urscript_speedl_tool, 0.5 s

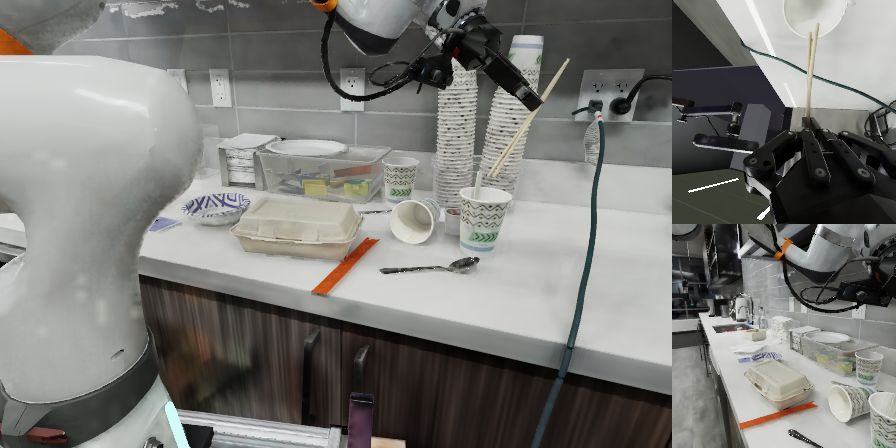R 315 58 648, 56 62 -55, 59 16 79, 7. Camera 332, 0 38 92, 100 0 0

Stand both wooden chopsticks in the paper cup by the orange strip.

speedl(in_tool([0.137, 0.007, 0.083, 0.01, -0.06, -0.05]), a=5)
rq_move(255)
